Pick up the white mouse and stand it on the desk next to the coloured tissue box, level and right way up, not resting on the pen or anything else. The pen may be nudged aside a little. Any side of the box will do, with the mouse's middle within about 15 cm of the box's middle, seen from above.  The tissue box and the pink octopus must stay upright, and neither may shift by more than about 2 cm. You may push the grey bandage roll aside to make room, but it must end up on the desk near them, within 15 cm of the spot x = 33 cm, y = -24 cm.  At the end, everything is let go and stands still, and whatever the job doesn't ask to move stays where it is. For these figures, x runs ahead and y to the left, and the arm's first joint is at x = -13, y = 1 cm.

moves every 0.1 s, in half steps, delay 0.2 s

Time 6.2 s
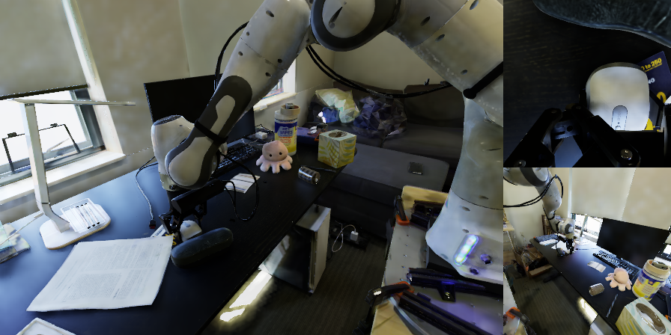C527 R448629397500600501430501429063e540493374

hold
hold
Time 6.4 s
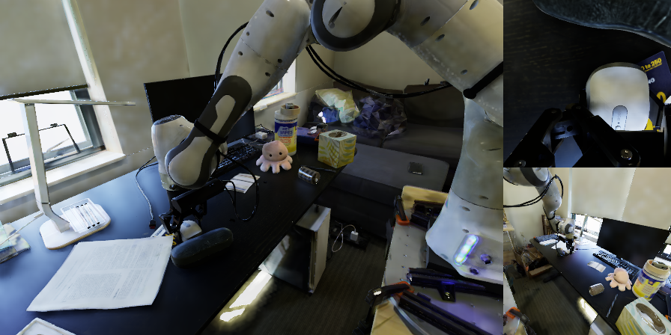C527 R448628397500600500429500429063e540493374

hold
R499486499
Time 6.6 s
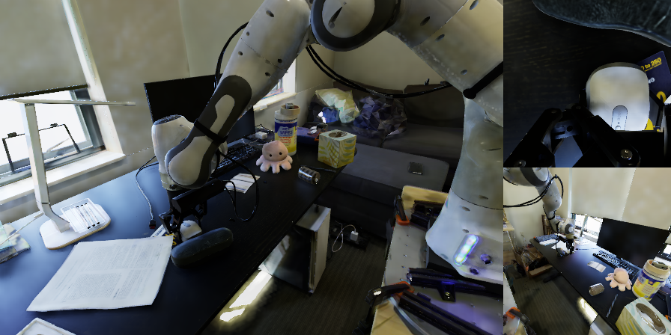C527 R447628397500600500429500429063e540493374

R497470500
R494442500
R490412499
R499378507500504497490
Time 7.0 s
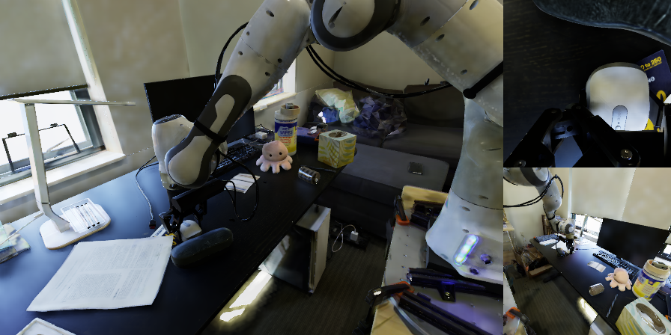C527 R447626398499600500429500430063e541491374

R511354515500508497490
R553358546500518497490
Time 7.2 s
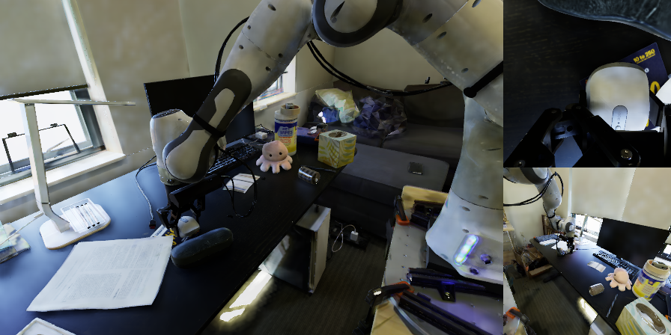C527 R445621398499600500429499430063e542489374

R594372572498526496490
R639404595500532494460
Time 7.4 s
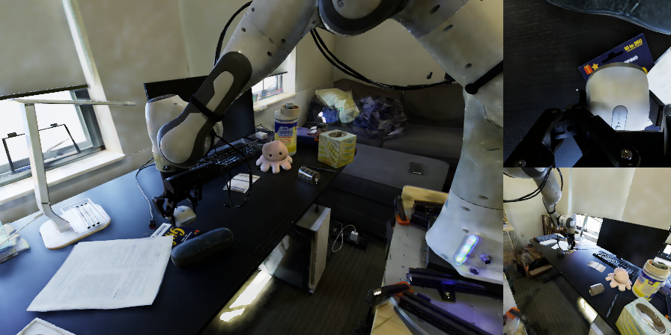C527 R444611401498600500427498431056e545484374

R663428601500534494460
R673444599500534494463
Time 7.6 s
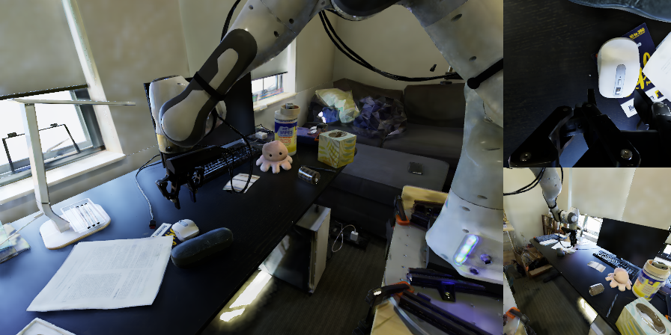C527 R453602412498600500421499438033e551476376

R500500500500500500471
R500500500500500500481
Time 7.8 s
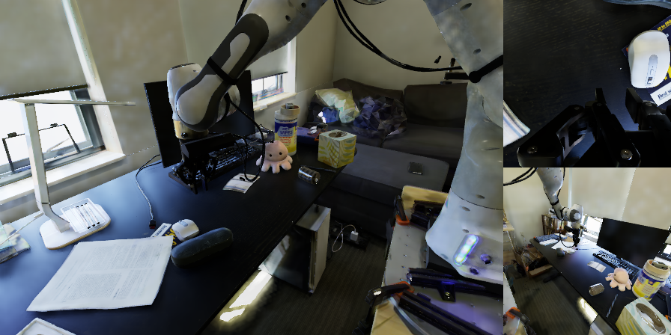C527 R462599419500600500417500444019e555472377

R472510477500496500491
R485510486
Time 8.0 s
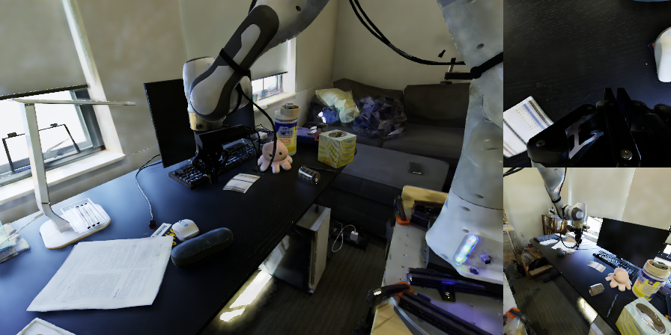C527 R464598421500600500417500444000e557470378

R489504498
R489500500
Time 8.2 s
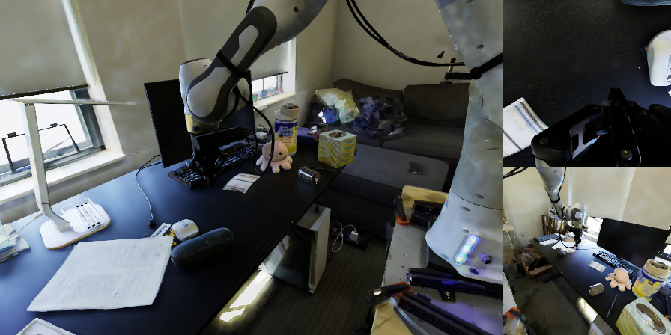C527 R464599419500600499418500443000e556471378

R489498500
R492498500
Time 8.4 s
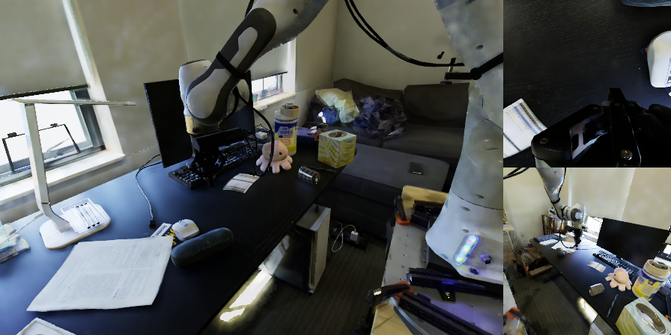C527 R463599419500600499418500443000e556471378

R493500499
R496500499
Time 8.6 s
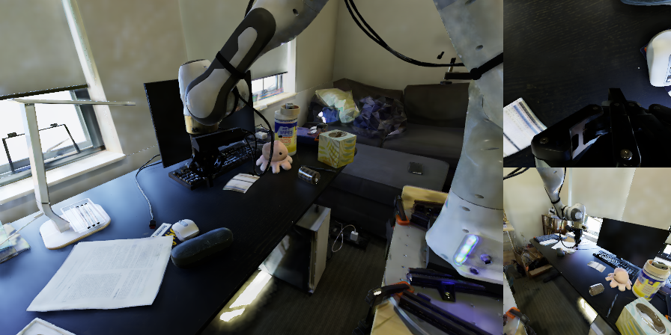C527 R463599419500600499418500443000e556471378

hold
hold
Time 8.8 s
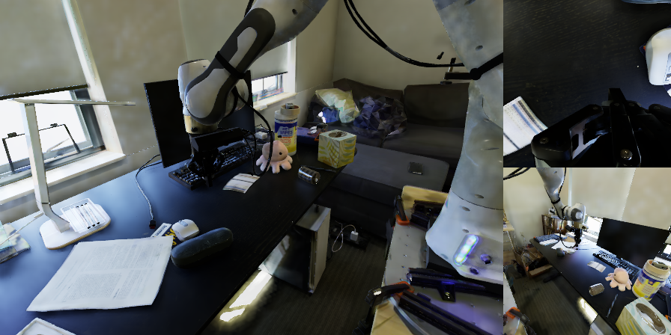C527 R462599419500600500418500443000e556471378

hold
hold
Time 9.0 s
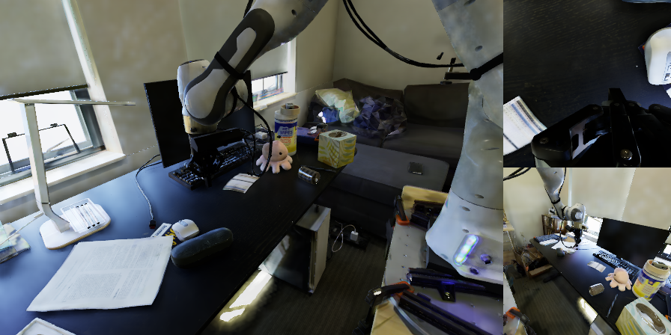C527 R462599419500600500418500443000e556471378

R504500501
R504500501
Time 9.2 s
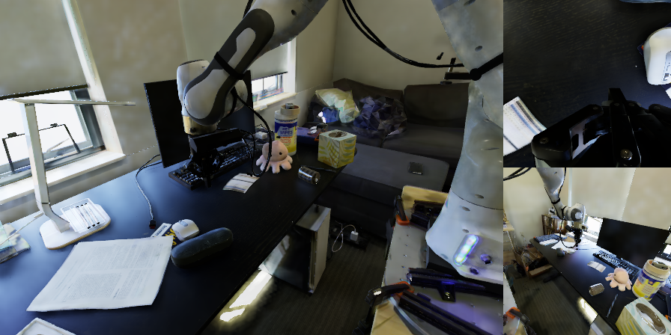C527 R462599419500600500417500444000e555472378

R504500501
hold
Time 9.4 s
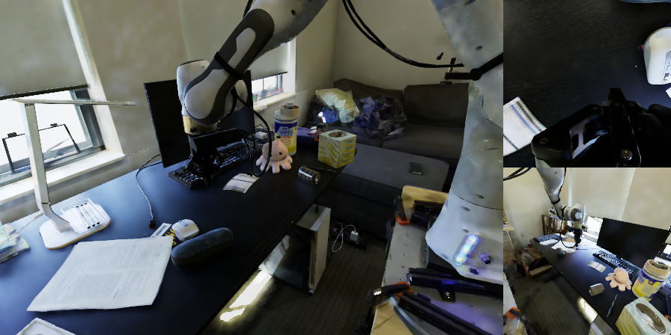C527 R462599419500600500417500444000e555472377

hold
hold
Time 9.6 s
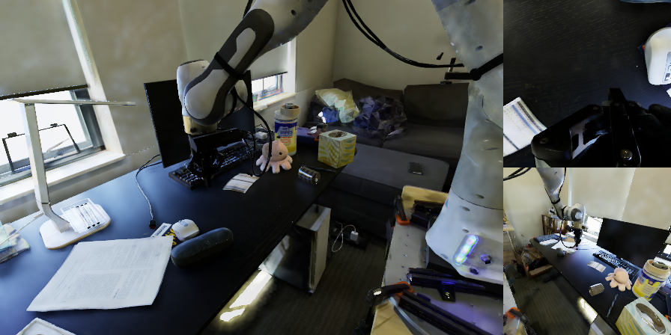C527 R462599419500600500417500444000e555472377

hold
R488500484500498500540
R475502469500496500540
R457506447500492500540
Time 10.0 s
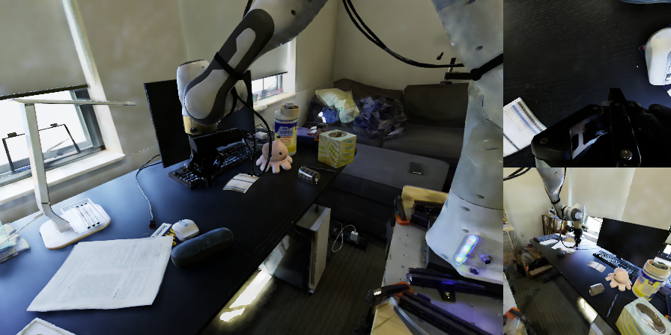C527 R462599419500600500417500444003e555472377

R443510432501490501540
R432516424501488501540
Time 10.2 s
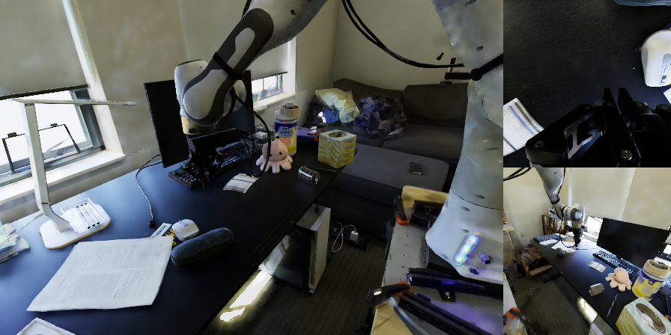C527 R460599415500600500418500442022e554472376

R426520424500488500540
R429538435500486500540
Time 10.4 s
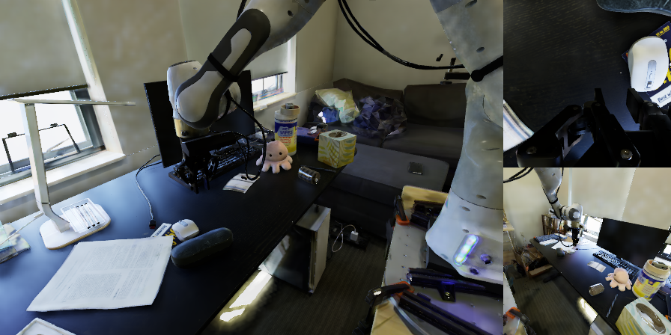C527 R454600407500600500420500439045e552474373

R433556446500486500535
R450582468500488500525
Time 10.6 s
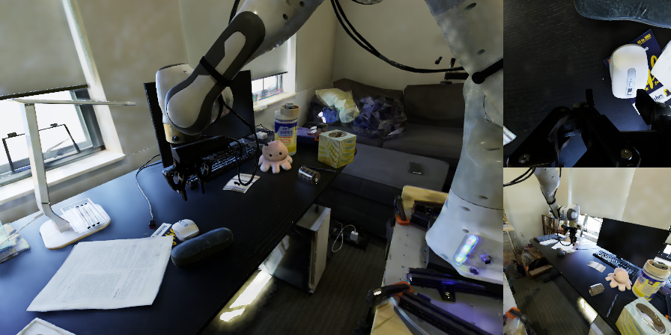C527 R449602401500600500423500437064e549477372

R465600485500490500516
R477598498501494501506
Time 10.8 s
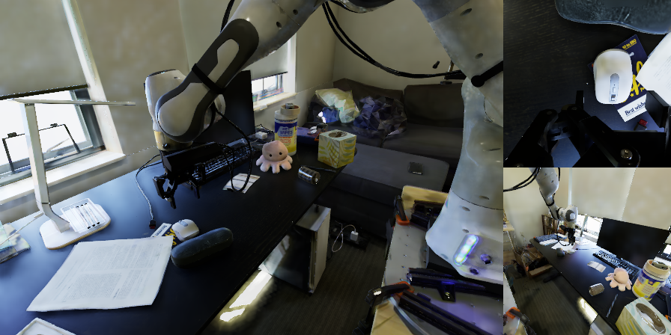C527 R447605399500600499424500435079e547480371

R479590505502496504500
R480576507503496506500
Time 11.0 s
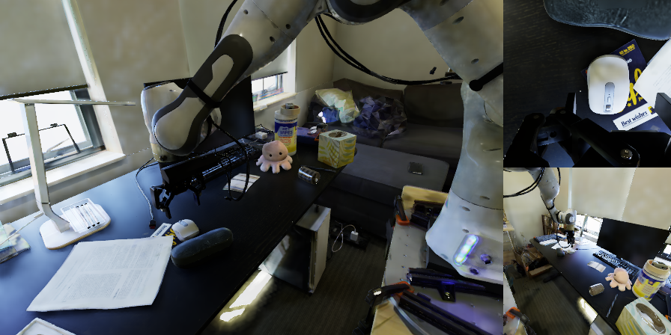C527 R447613398502600499425501434085e544485372

R479564505502496507500
R483550504502496507500
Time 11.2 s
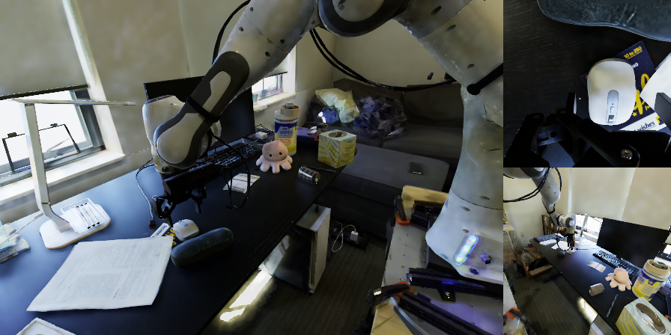C527 R446621398503600500425502434085e541489372

R486542503502496507500
R490532502500496506500
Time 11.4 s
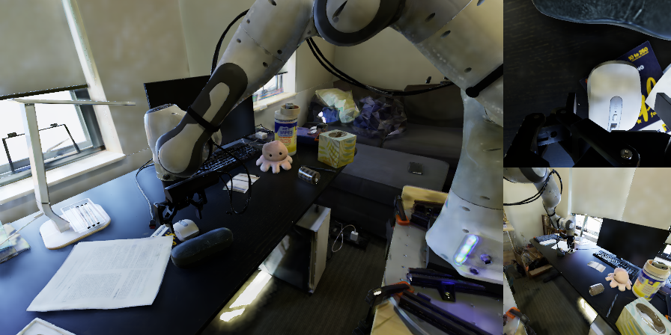C527 R446625398502600500425502434085e540492372

R492524500500496506500
R492514500500496506500
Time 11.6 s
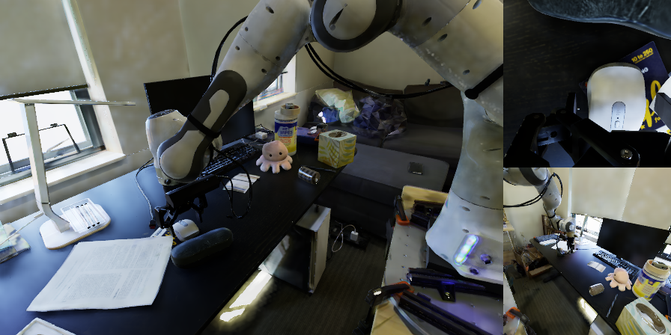C527 R447627398503600500425502434085e539493373

R489508500502496507500
R487504502502496507500
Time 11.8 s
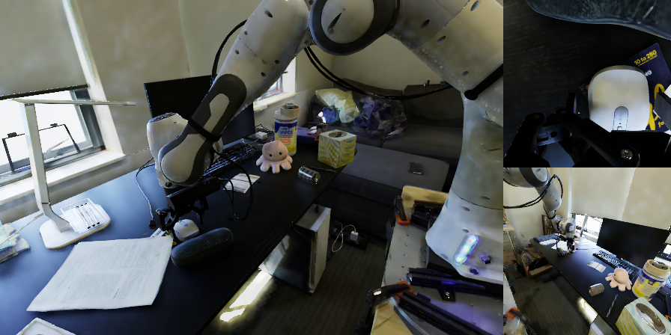C527 R447628398503600500425502434085e539494373

R489504500500496506500
R490504502500498506500
